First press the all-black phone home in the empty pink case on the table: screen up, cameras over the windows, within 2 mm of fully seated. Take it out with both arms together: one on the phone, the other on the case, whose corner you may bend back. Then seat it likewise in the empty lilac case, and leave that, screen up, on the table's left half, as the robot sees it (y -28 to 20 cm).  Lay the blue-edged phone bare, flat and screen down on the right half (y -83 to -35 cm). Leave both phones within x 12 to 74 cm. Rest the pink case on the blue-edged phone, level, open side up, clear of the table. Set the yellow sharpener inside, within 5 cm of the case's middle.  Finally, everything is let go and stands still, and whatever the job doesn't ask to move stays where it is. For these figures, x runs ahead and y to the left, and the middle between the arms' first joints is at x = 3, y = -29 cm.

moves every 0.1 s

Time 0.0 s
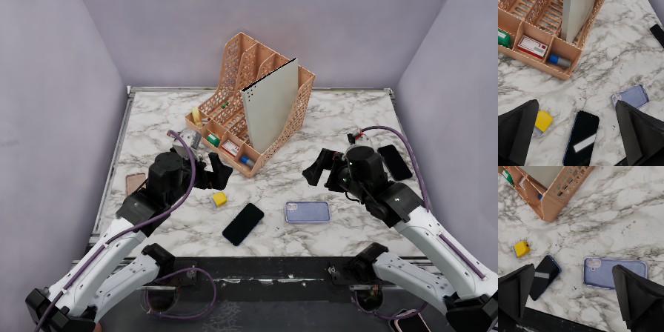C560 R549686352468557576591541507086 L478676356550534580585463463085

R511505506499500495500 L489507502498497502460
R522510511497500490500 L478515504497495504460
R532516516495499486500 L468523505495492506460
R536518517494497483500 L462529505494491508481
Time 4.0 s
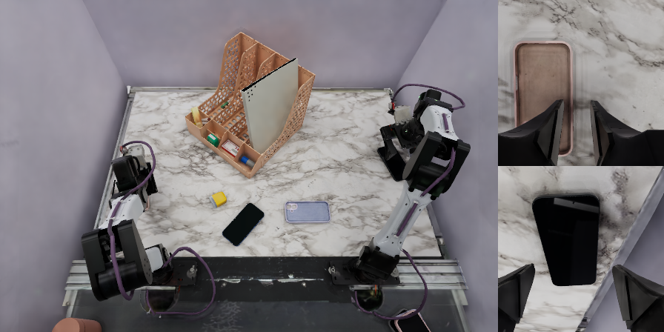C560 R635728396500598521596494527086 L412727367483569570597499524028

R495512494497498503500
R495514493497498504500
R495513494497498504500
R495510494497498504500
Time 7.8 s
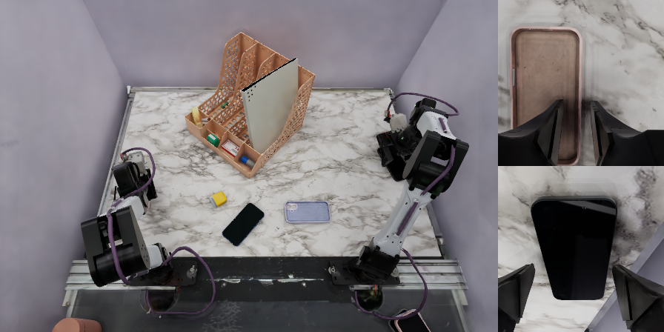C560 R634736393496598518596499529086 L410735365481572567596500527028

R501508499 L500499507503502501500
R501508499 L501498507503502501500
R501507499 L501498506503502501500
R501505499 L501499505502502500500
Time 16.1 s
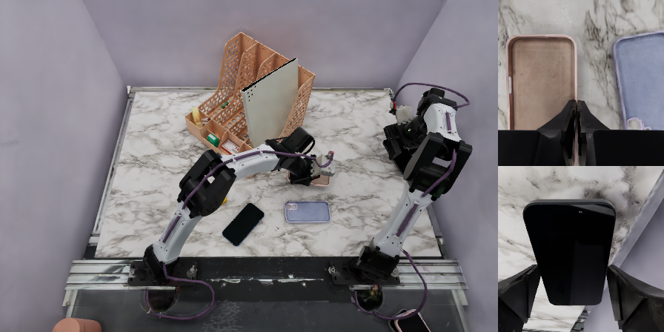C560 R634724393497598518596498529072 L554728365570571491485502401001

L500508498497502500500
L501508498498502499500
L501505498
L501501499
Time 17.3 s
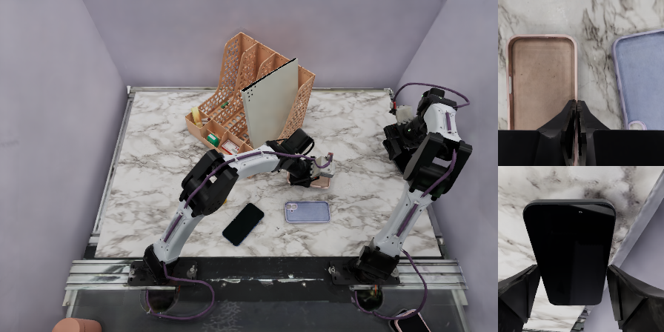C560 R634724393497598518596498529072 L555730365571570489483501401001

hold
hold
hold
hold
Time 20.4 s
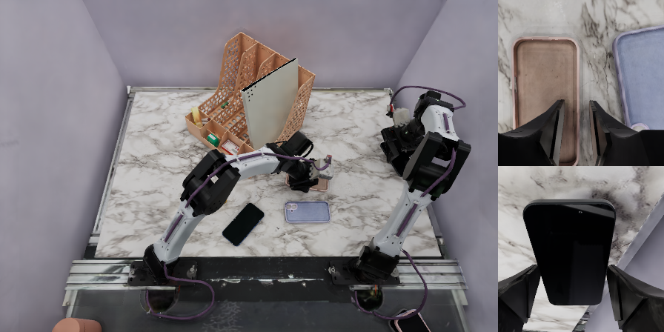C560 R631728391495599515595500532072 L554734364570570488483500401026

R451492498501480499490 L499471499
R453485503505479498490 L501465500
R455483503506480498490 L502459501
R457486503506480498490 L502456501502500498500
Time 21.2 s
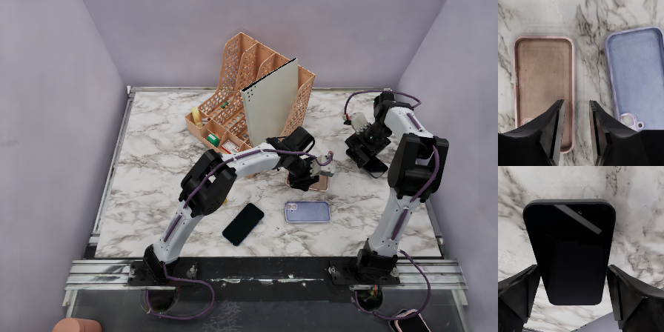C560 R602728389490599511576501565072 L553728363568572486484497401026

R456490499504480499490 L486462492500492502500
R455490499504480500490 L477471487498488506500
R457490499504481500490 L471479483496486509500
R456491499503480500490 L467485480495484510540
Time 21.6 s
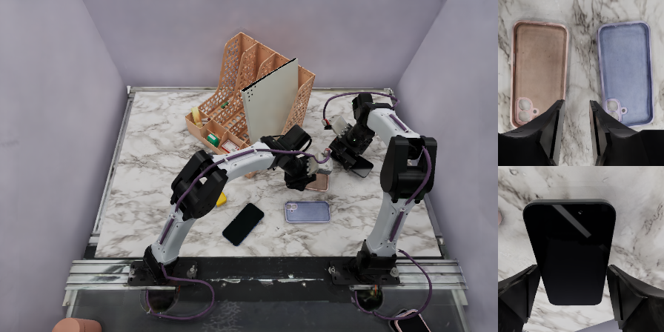C560 R588728389489599509562500578072 L547723361566575490492493401031

R455492498503480500490 L466487481495483511540
R457492497503481500490 L466488480495483511540
R455492496502480500490 L468487480496482510521
R455491496502480500490 L468487478497482510517
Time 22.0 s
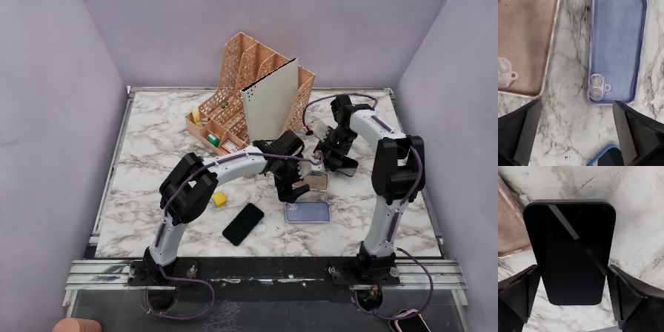C560 R575729388487599507546500589072 L537724356559581495508487401081

R457491497503481500490 L468488478497483510507
R456492497502480500490 L467488478498482510500
R455492498502480500490 L465489478498481511500
R460492500502482500490 L466491479498482510500
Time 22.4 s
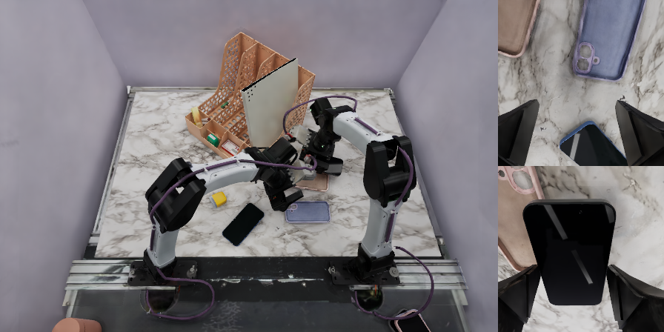C560 R561728386486599506529498596072 L528725350551586500524485404084

R469500501501486500490 L463492478498480511500
R480509501500490500490 L461493477499479511500
R490514501499494500490 L465493480499481510500
R494512502499496500490 L463493479500480510500
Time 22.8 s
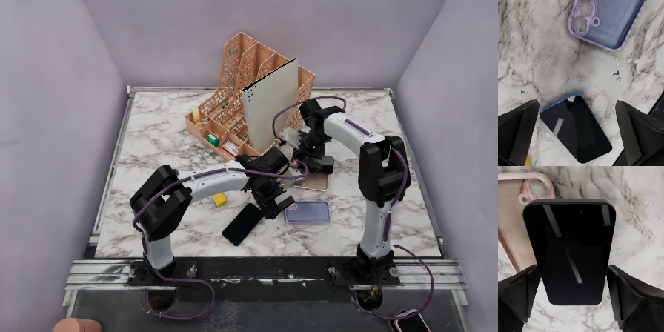C560 R555729386485599506520497598072 L518725344542590505541486410084

R495509501499497500490 L462493479501479510500
R496507499 L464495480501481510500
R496507498498498499490 L462495479502480510500
R496507498498498499490 L462495480503480510500
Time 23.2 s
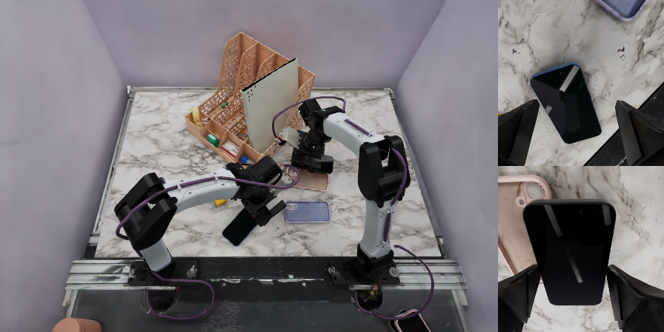C560 R555729387485599507520496598072 L508726339534593511556489418084

R496507498498498499490 L462497480503481510500
R497506499 L465498482503482509500
R499502500 L470499486503484508500
L473502489503485508500
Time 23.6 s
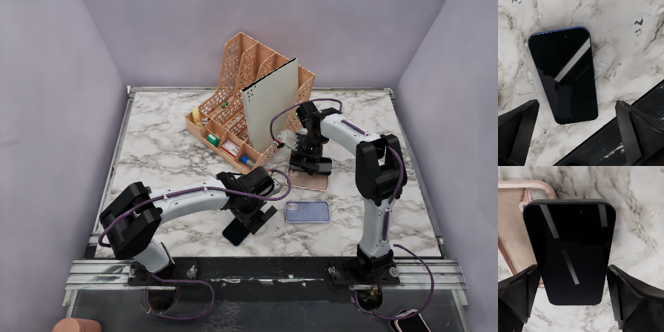C560 R554731386486599504518499598072 L500727333526595515568493427084

R500497502 L475501490503487507500
R500497502 L482499493503491506500
R500497502 L487500496503494504500
R500497502 L491501499503496503500
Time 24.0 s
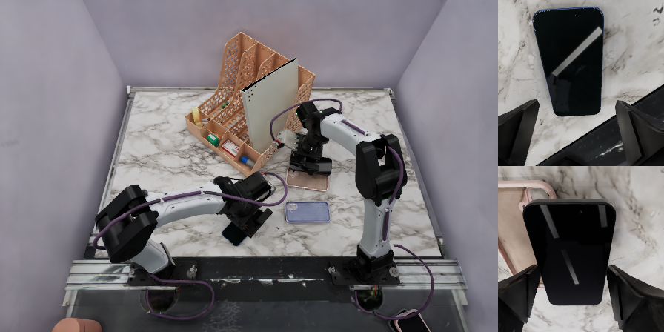C560 R554731386486599504518498598072 L496729331521596517573496432084

R500497502 L492504499503497503500
R500498501 L494504500504498502500
L497504502504498501500
L499505503504499501500
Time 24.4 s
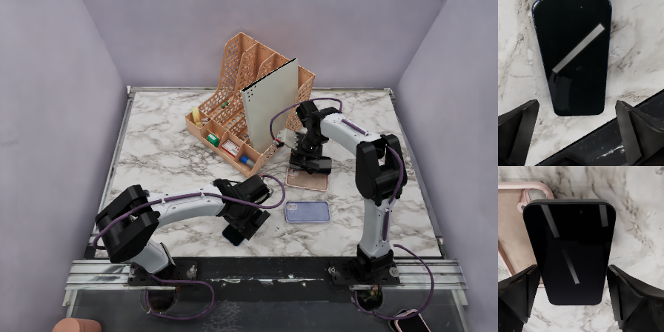C560 R554731387486599505518498598072 L494731330520597517574497433084

L500502503504499501500
L500501503504499501500
L499500502504499501500
L497501502503499502500
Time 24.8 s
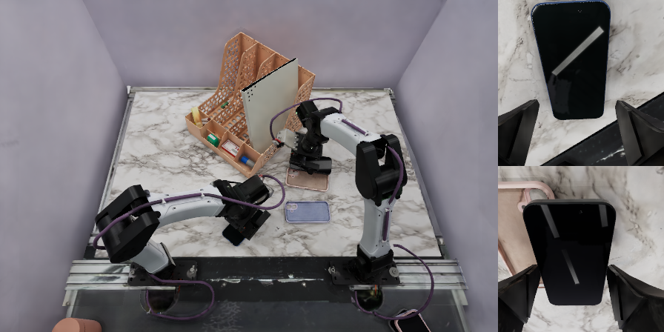C560 R554731386486599505518498598072 L495732331521596518574496433084

L497500502503499502500
L498499502503499502500
L498499502503499502500
L498499501
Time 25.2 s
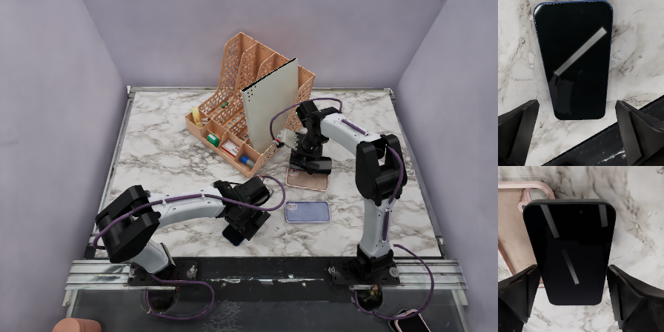C560 R554731386486599505518498598072 L494732331520596520574499433084

L498499501
hold
hold
hold
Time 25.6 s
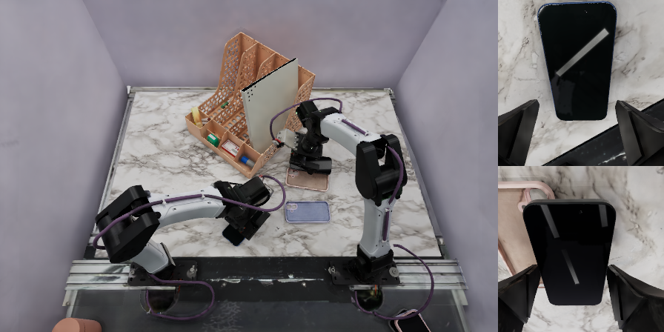C560 R554731386486599505518498598072 L494732332519596521575500433084

hold
R498500492 L500505497499498500500
R496500484500499500490 L500510495499497500500
R494501475 L500514495499497500500
R493498473 L502514498
R492492479504500502490 L503512501
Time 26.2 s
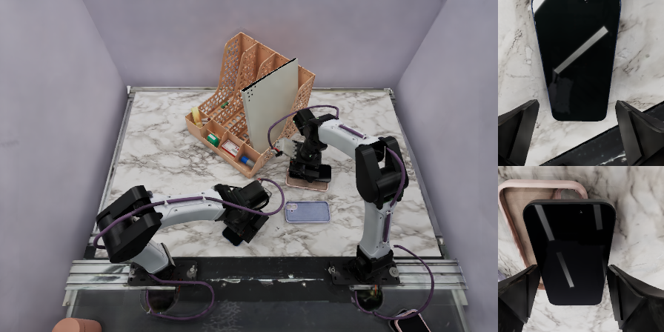C560 R553733378487599500515502599072 L493734330518596520576500435084

R493490491505502502490 L504509502
R495493493505502502490 L504509502
R495497494504502501490 L504509502
R496499491503502501490 L503510502
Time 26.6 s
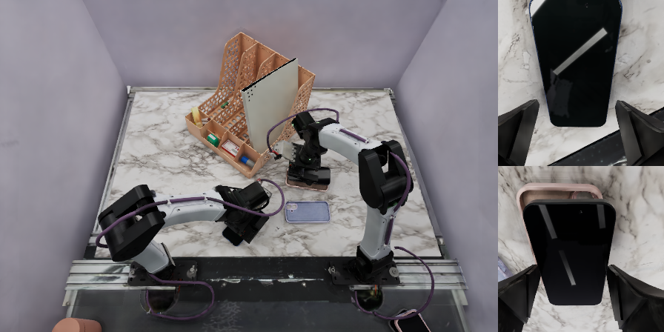C560 R551733375486599502515500599072 L493736330518596521577500436084

R496498491503502501490 L502511501
R496496495503502501490 L502509501
R497498497504502501490 L502507501
R498501499503502501490 L503505501
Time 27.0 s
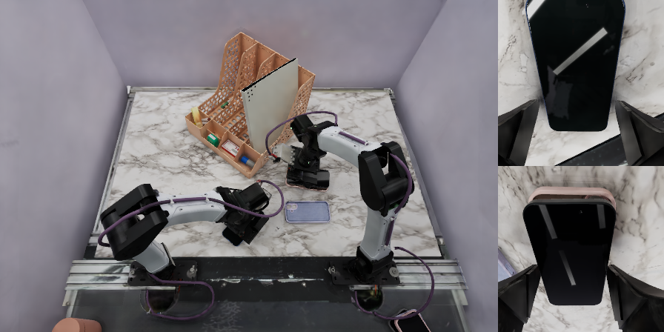C560 R551733373486599502515500599072 L493738330518596521577500436084

R499502499503502501490 L503504501
R499500500503502501490 L502504501
R499498501503502501490 L501503501
R499497501503502501490 L501502501
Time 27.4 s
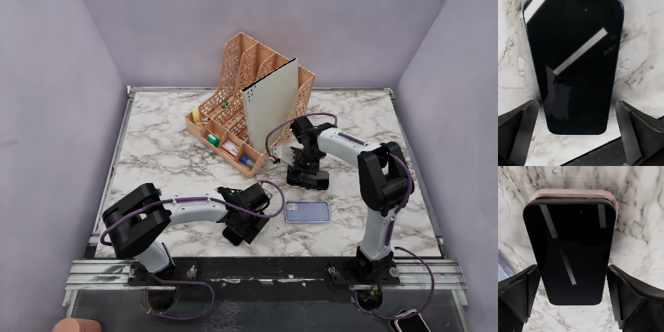C560 R550734373486599502515500599072 L494739330518596521576500436084

R499497501503502501490
R499497500503502501490
R500497500
R499496501
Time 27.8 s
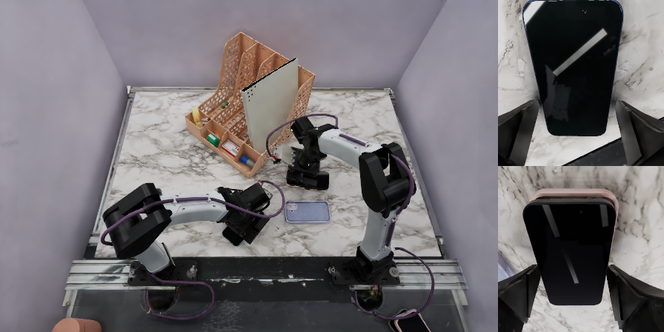C560 R550734373485599504517499599072 L494739330518596521576499436084

R499497502
hold
hold
hold
hold
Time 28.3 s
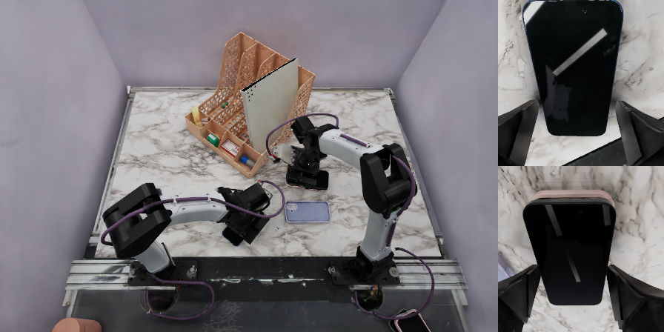C560 R550733373485599505517497599072 L494739330518596521576499436084

R501503500 L499500500500500500473
R502504500 L499500500500500500473
R502506500499500499490 L499500500500500500480
R503507499 L500500500500500500487
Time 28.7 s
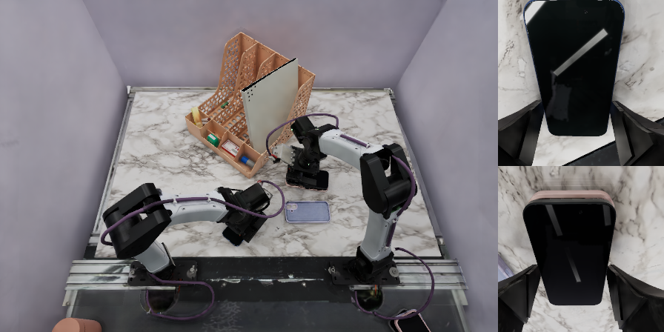C560 R550733374485599506517497598072 L494739330518596521577500436071

R503507499 L500500500500500500487
R503506499 L500500500500500500487
R503506499
R502506499
R502506499
R502505499
R502505499
R502505499
R502505498
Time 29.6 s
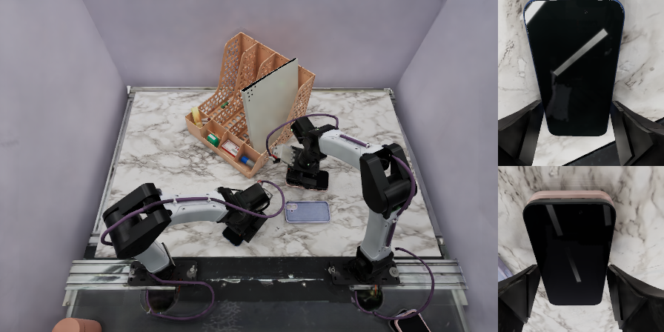C560 R550734374485599506517497598072 L494739330518596521577500436071

R502505498
R501504499
R501502500
hold
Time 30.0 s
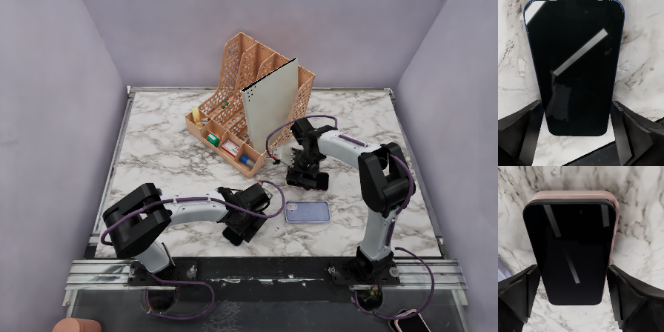C560 R550735373486599504517498599072 L494739330518596521577500436071

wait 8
R501498501
R502497502
R502497502
R501497502
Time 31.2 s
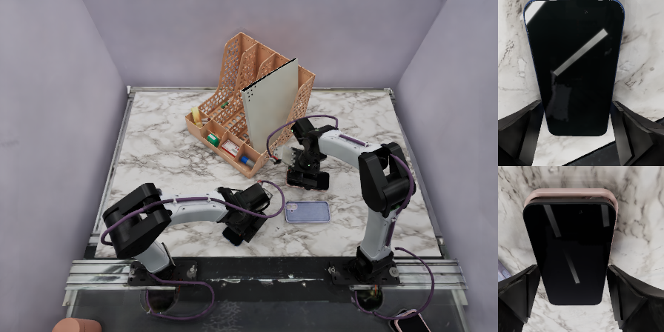C560 R551735373486599504517498599072 L494739330518596521577500436071

R500497501
R499497501
R499497501
R499497501
R499497501
R499497501
R499497501
R499497501
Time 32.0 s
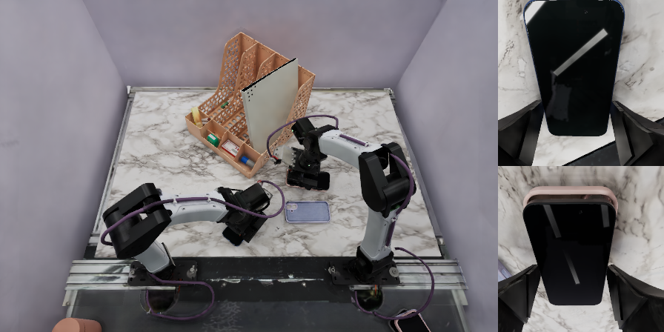C560 R551735373486599504517498599072 L494739330518596521577500436071

R499498501
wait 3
R498499500
R497499500
R497499500
hold
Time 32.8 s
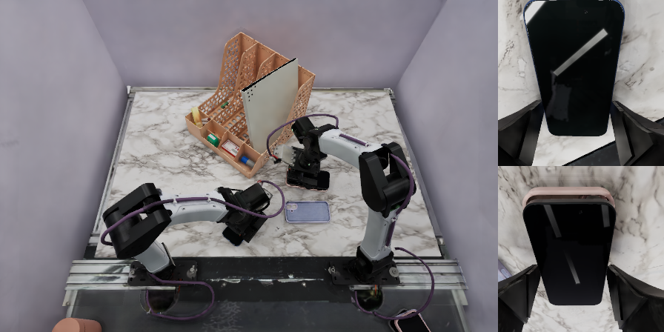C560 R551735374486599505517498599072 L494739330518596521577500436071

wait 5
R498501498
R497501498
R498501498
R499501498
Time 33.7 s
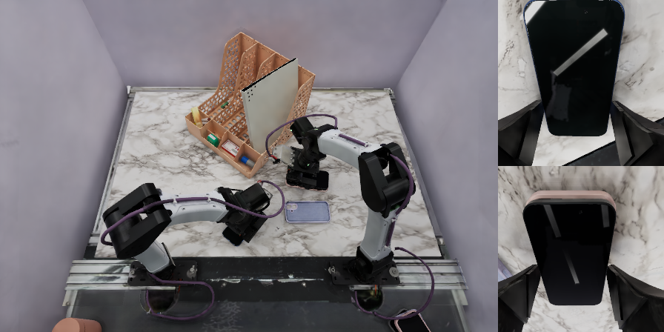C560 R550735374486599505516498599072 L494739330518596521577500436071

hold
hold
R500501499499501500514
R500501499499501500510
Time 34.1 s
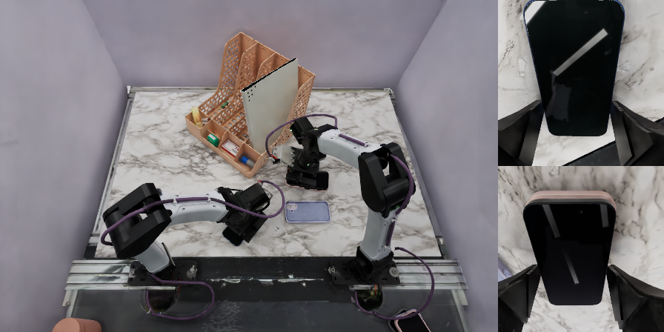C560 R550734374486599505517498599077 L494739330518596521577500436071

R500501499499501500509
hold
hold
hold
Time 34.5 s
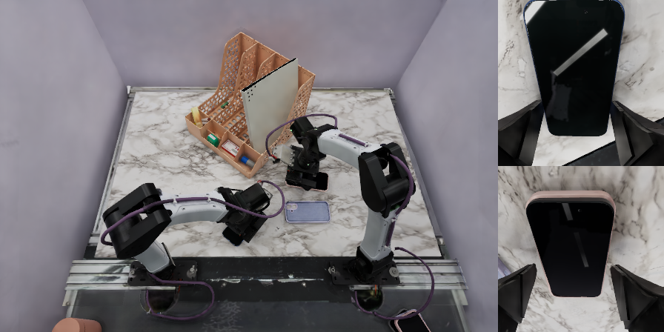C560 R550734373486599504517498598082 L494739330518596521577500436071

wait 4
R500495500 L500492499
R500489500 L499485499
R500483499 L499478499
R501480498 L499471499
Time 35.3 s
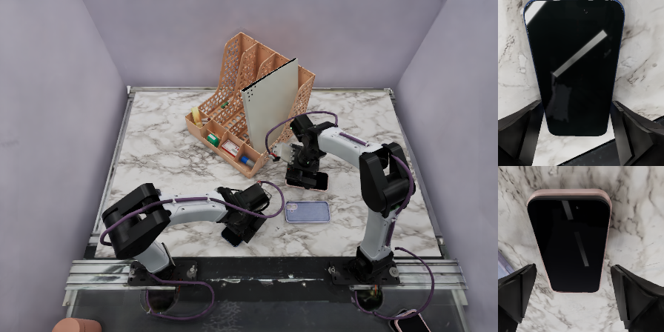C560 R550732374486599504517499598082 L493738330516597520577500436071

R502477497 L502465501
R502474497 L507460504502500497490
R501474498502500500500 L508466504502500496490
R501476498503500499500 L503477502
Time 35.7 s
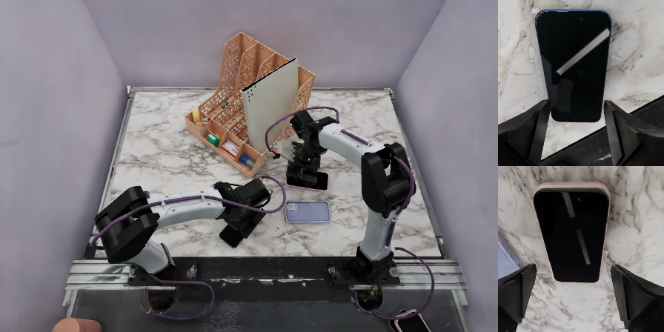C560 R550728374487599502517500598082 L494731330518596521577500436058

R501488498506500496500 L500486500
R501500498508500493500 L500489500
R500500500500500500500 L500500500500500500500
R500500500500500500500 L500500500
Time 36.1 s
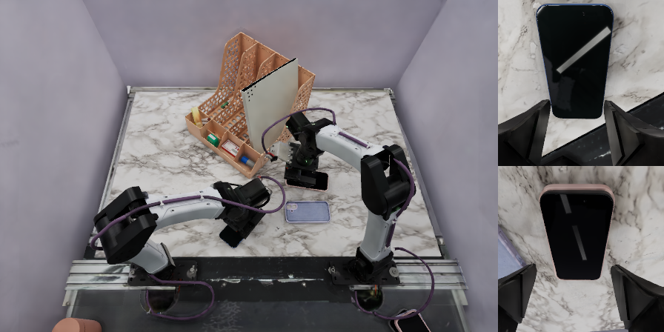C560 R549727373490599504516497599082 L493731330517597520577500436058

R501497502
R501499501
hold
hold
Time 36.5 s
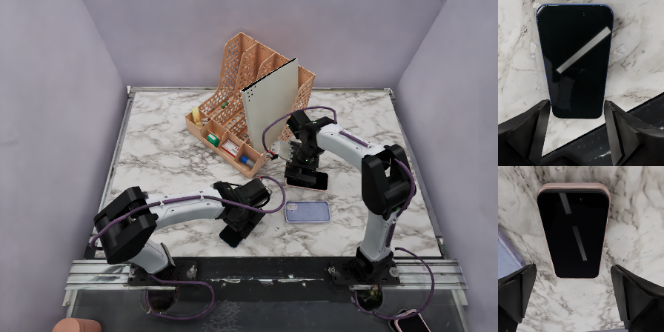C560 R549726373490599505517497599082 L493731330517597520577500436058

L499504499500500499527
L498509498500500499527
L497512498501500498520
L498513498
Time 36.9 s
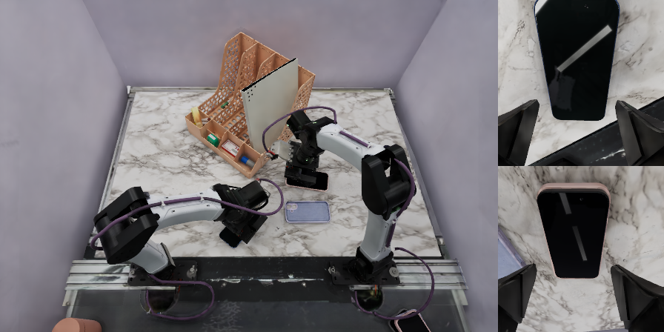C560 R549726373490599505517497599082 L491734329516597520577501436084

L501508500501500497500
L504506502502500497500
L506505503502500497500
L505506502
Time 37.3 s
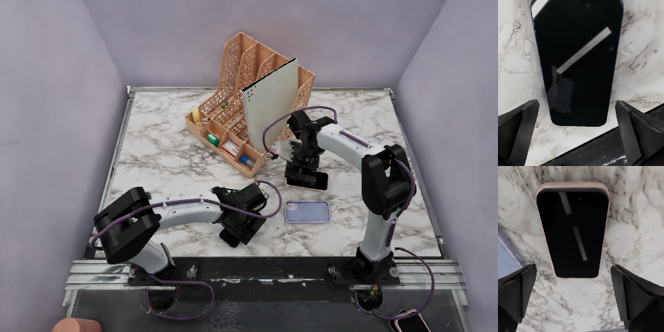C560 R549726373490599505517497599082 L491736329517596521577500436084

L503508501
L502509501
L501510501
L501509500
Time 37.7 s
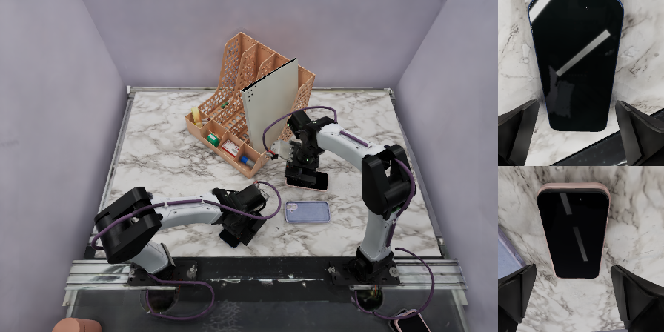C560 R549726373489599504517497599082 L491737329518596521577500436084

L501506501
L501504501
L501504500
L501504500
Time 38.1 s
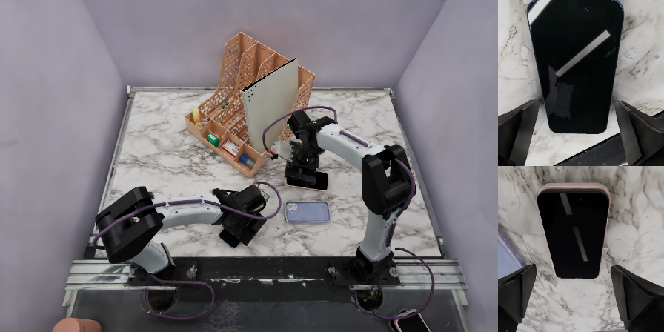C560 R549726373489599504517497599082 L492738329519596521577499436084

L500504500
L500503500
L500502500
hold
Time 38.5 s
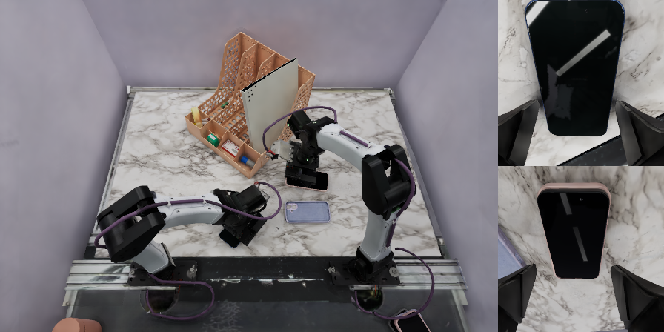C560 R549727373489599504517498599082 L492739329518596521577500436084

hold
L500500500500500500473
L500500500500500500473
L500500500500500500480
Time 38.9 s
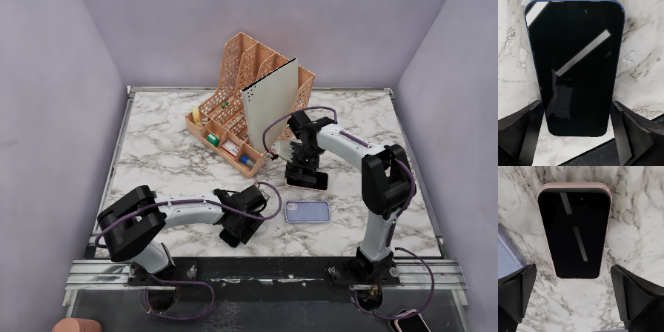C560 R549727373489599504517498599082 L492739329518596521577500436071

L500500500500500500487
L500500500500500500487
L500500500500500500487
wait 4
R501501500502500498460 L499493500
R502503500504500497460 L499486500
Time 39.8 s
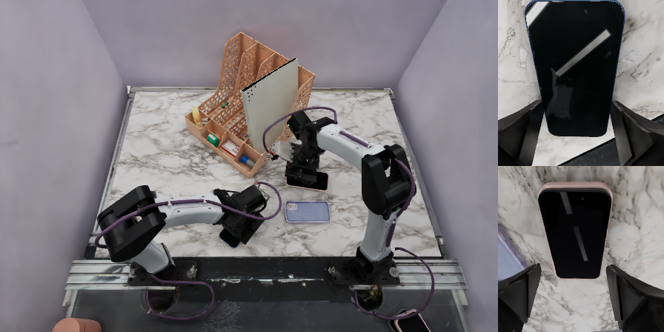C560 R550727372490599503517498599058 L492739329518596521577500436071

R503505501506501495461 L499479499
R503504505509501495489 L499472499
R499501508510501496492 L501465501
R497500509509501498500 L505461503
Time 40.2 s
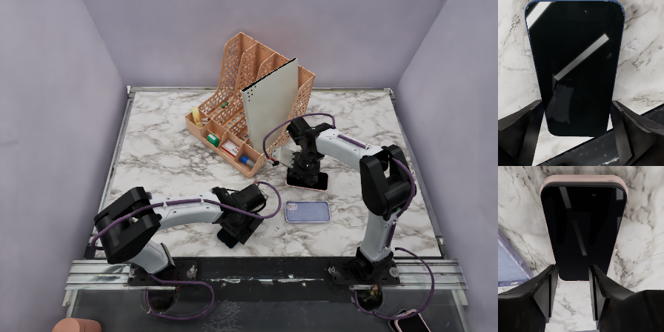C560 R551731371494600504516497599033 L490735328516597520577501436071

R496500510508502499500 L506468504501500497490
R497501509507502500500 L504476502
R497502508506502500500 L502484501
R497503507505502500500 L502486501
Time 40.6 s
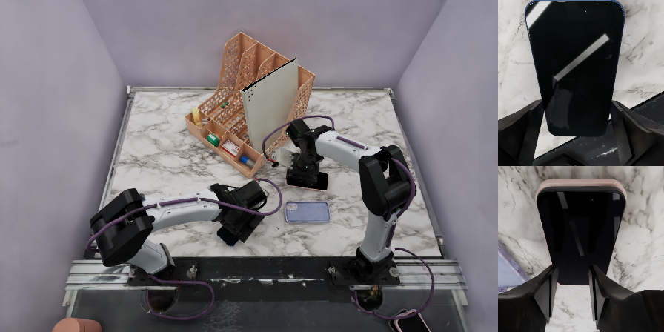C560 R551732371494600506516495599033 L490732328516597520577501436071

R496504508505502500500 L504486503501500497490
R496506507505502499500 L506485503502500497490
R497508507504502499500 L506486503502500497490
R498510506504502499500 L506489503502500497490
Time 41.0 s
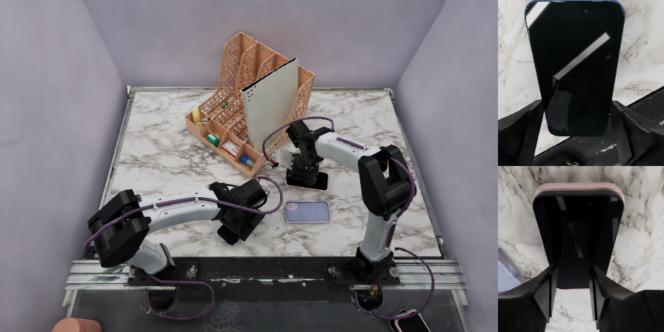C560 R551734372493599508516493599033 L491729329517596521577500436071

R497513506503502499500 L502495501
R498516505503502499500
R497519505503502498500 L499502499
R497522505502502498500 L499502500
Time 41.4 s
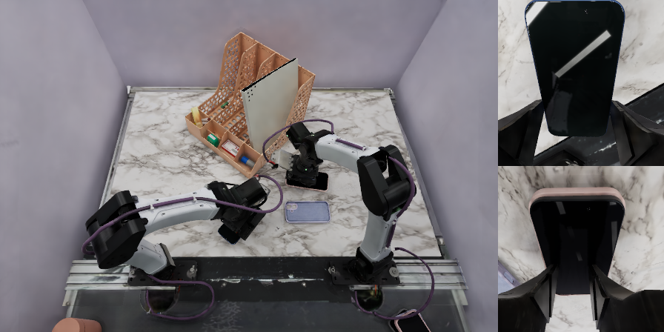C560 R551736372493599509516492598033 L492728329518596521577500436071

R498522505502502498500 L499502500
R498523504
R498523503
R498526503
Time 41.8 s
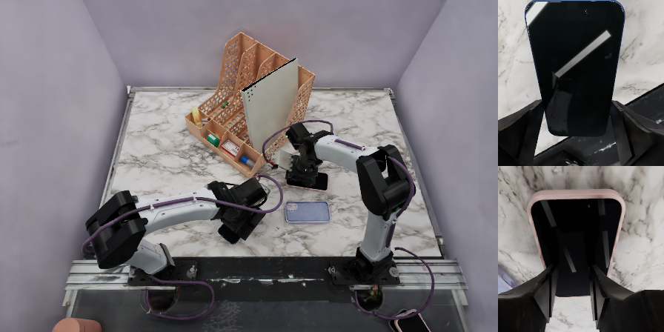C560 R551736372493599510516491598033 L492728329518596521577500436071

R498529503
R499532503
R499533504
R499533503
